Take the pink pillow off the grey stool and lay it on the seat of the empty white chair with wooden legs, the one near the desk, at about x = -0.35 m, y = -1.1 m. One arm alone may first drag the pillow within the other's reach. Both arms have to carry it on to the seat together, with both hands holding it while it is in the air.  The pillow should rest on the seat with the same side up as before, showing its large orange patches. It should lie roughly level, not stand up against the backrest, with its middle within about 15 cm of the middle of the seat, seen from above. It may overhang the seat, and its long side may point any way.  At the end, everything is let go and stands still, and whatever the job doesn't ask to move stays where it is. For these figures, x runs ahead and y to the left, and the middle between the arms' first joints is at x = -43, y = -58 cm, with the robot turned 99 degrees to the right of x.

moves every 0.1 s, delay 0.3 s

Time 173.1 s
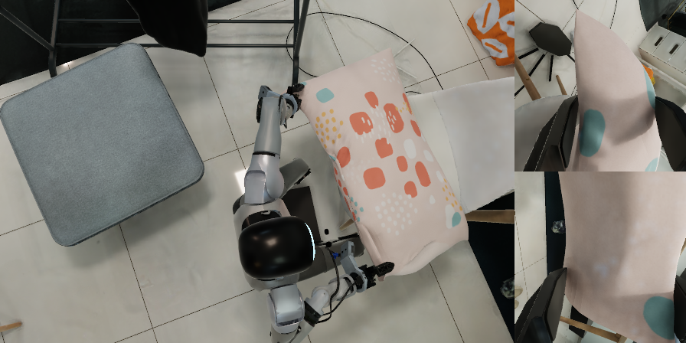C581 R595813229583548526541414530072e522792187 L538828366544569558519430569061e512754328

R496514492498503505490 L520497501
R496513492498503505490 L517498500
R495512493498503505490 L514498499
R495512493497502505490 L513498499
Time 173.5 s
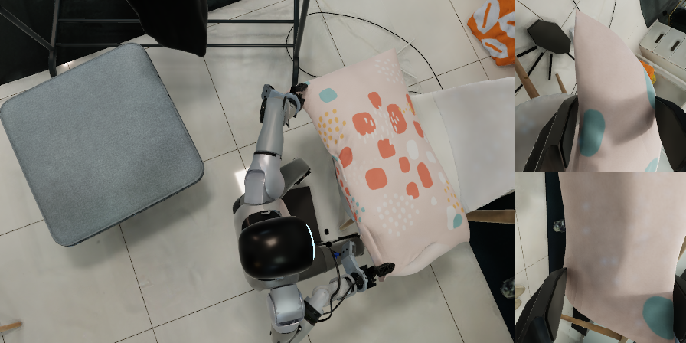C581 R595813229584548526541414529072e522792188 L539829367544569557520430569061e514754328

R495511493497502505490 L513498498
R495511493497502505490 L513497498
R495511493498502505490 L512497498
R496509494498502505490 L511498498
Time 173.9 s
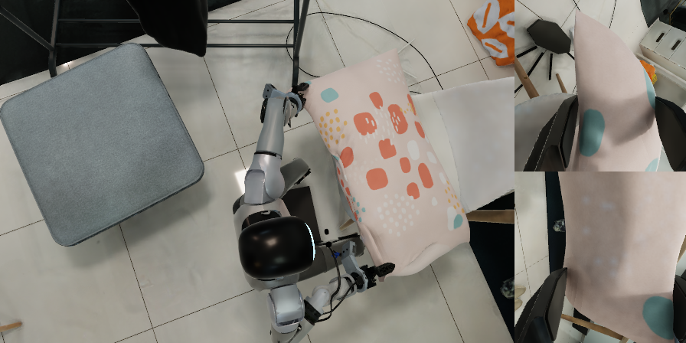C581 R595814229584548526541414529072e522792188 L540829367544569557520430569061e514754328

R497508494498502504490 L511497499499500497490
R498506495498502503490 L511497498499500497490
R499503497 L510497499
R499502499 L508497500
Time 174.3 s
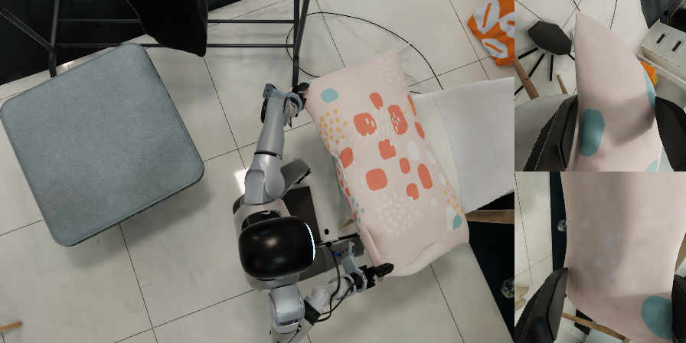C581 R594815229582551524544415530071e521792188 L540829367543570557521431569061e515754328

L506498500
L506498500
L504498501
L504497501
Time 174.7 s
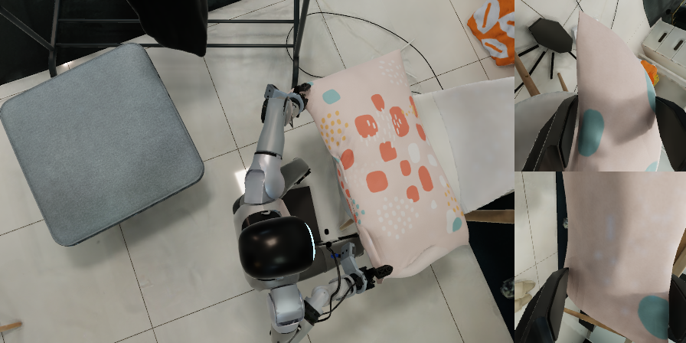C581 R594816227582553522546416529070e521792188 L541829367544570556521431570062e515754327

R499500502 L503497501
R499500502 L503497501
R499500502 L502498501
R499499503 L502498501
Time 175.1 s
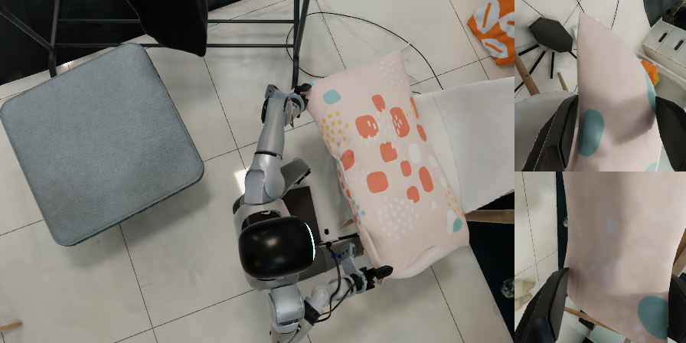C581 R594816227582553522546416529069e521792188 L542829366544570556521432570062e515754327

R499499503 L501498501
R500499502 L501498501
R500499502 L501498501
R500499502 L501498501
R500499502
R499502502501499498490 L501501501501500499490
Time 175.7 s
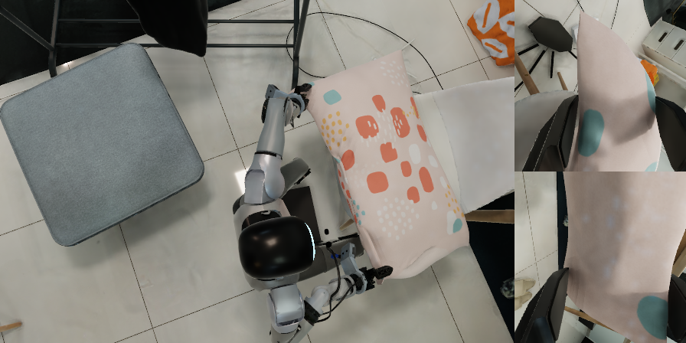C581 R594816227582553521546417530069e521792188 L542829366544570556520432570062e515754327

R499504502502499497490 L500504501501500498490
R498508501502499496490 L500509501502501496490
R497511502503499495490 L499511501502501495490
R497512502503499494490 L500512501503501494490
R497512502503500494490 L499513501503500494490
R498512502503499493490 L500513502503500494490
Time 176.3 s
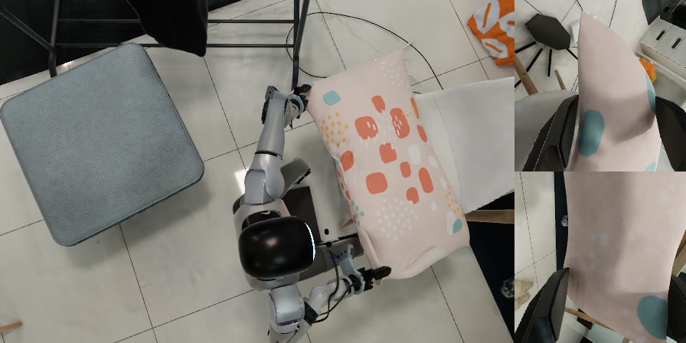C581 R593819226584550522543415529069e519792188 L542831366547568557517430569062e515758327

R497512503503499493490 L500512502503500494490
R498512503503499493490 L500512502503500495490
R497511503503499494490 L500511503503500495490
R498508504503499495490 L500507503502500496490
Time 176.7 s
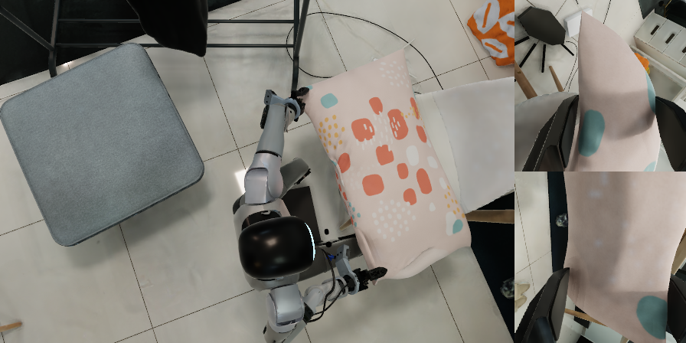C581 R592824226587544523537411528068e517793189 L542837366552563558512427568062e514765325

R498506504503499496490 L499505504502500497490
R498506505503499496490 L498505504502500498490
R498506504503499496490 L498507503502500498490
R498505504503499496490 L497506504
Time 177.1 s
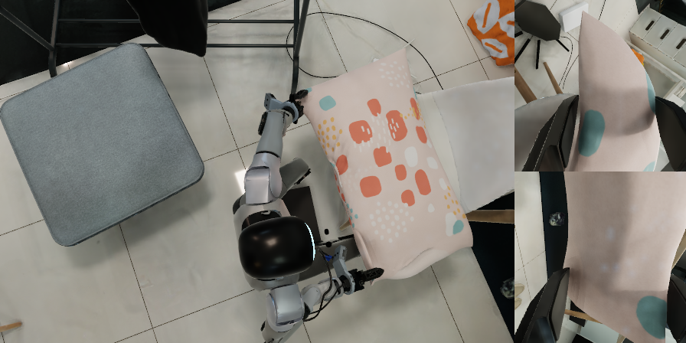C581 R592827225589539523533409526068e515794191 L542840366555559559508426567062e513772323

R498505505503499497490 L497506504502500499490
R498506505503499497490 L496506503502500499490
R499504505502499498490 L496505503
R499502505 L496502503
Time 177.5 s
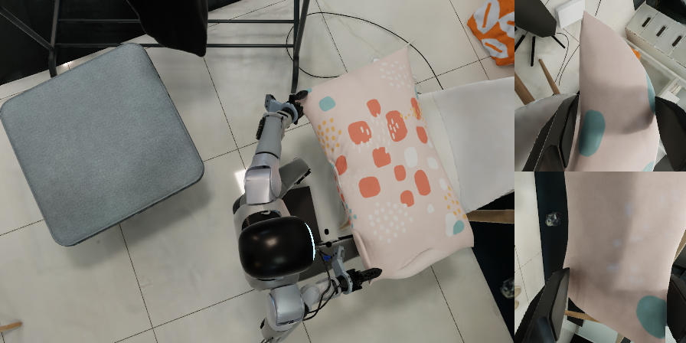C581 R592830225590535524529408525068e515794192 L542842366557556560505425566061e511776320

R499500505 L496501503
R499500505 L495501502
R499500505 L495501502
R499500505 L495501502
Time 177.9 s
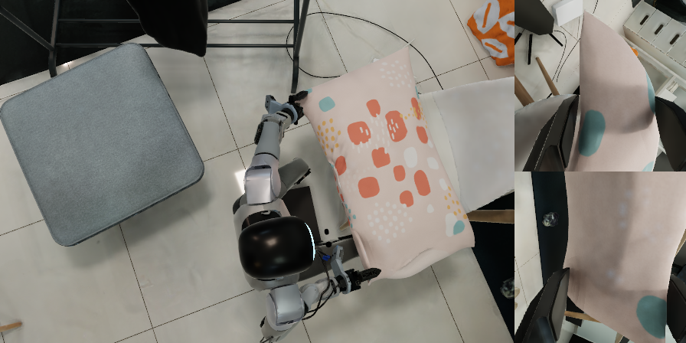C581 R591831225591534524528407525068e515795193 L543843366558555560504424565061e510779319

R500499504 L495501502
R500499504 L495501502
R500499504 L495501502
R500498503 L496501501
R500498503 L496502501
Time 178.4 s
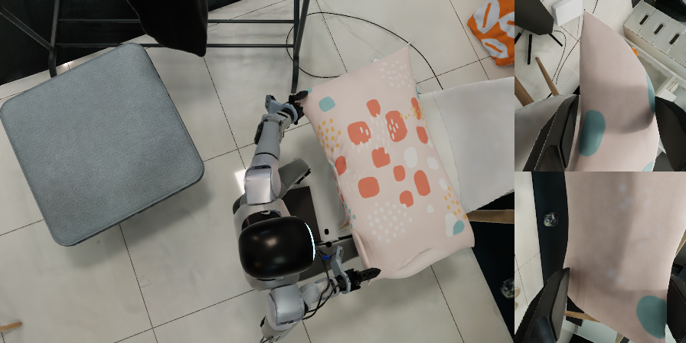C581 R591831225591534524528407524068e515795193 L543843366558555560504424565061e510779319

R500498502 L497502500
R501498502 L498502500
R501498501 L498502499
R501498501 L498501499
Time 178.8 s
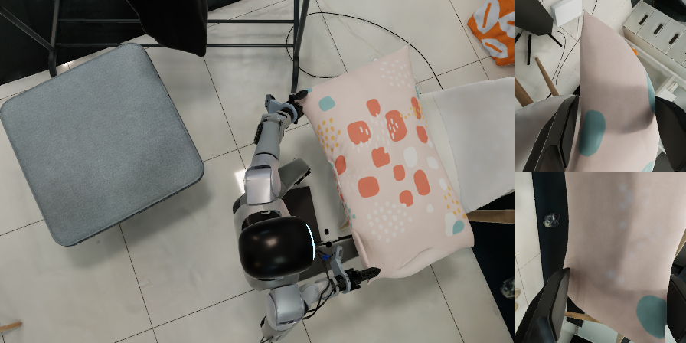C581 R591831226591534524528407524068e515795193 L542843367558554560504424565061e510779319

L499501499
L499502499
hold
hold
hold
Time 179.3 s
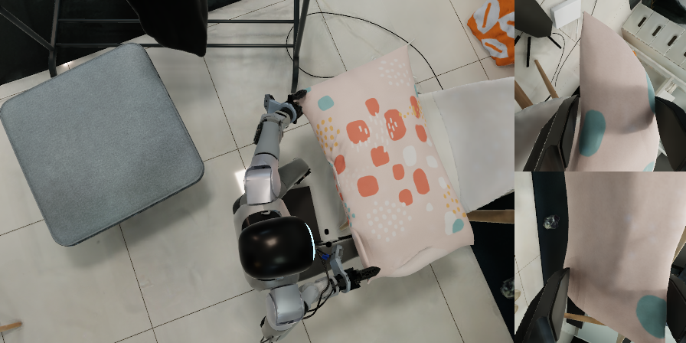C581 R591831226591534525528407524068e515795193 L542843367558554561503424565061e510779319

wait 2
R500501499 L501502499
R500502499 L500504499
R500504499499501501490 L500505499499501502490
R500506499 L501505499
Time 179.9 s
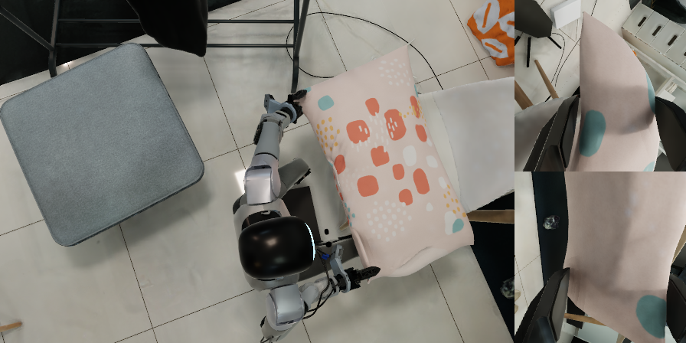C581 R591831226591534525528407524068e515795193 L542843367558554561504424564061e510780318

R500507498499501503490 L500506498499501503490
R500508497498500503490 L500506498498500503490
R499508498499500503490 L499505498
R498508498498500503490 L499505498
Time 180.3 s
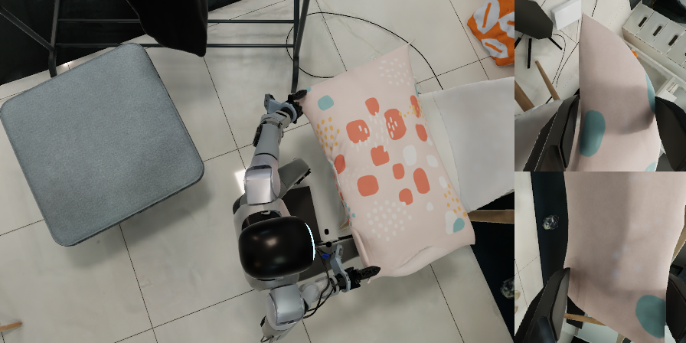C581 R591831227591533525528407523067e516795193 L542844367557555561505423564061e510781317

R497508497498501503490 L499504497
R497507497498501503490 L499503497
R497507496499501503490 L499503497
R497507496498500503490 L500503498
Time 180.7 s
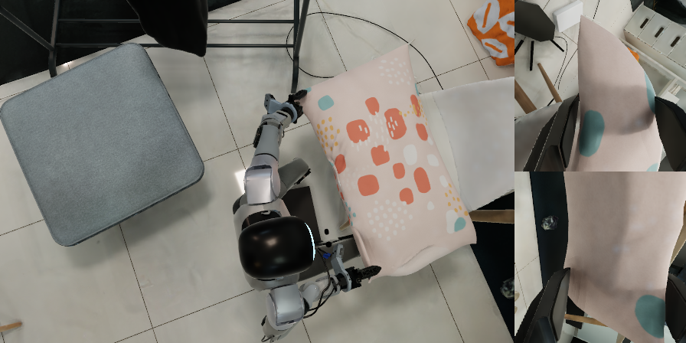C581 R592831227591533525527407524067e516795194 L542844367556556561506424564061e510781317

R497507497499500503490 L500502498
R497507497499500503490 L500503497
R498506497 L500502497
R498504498
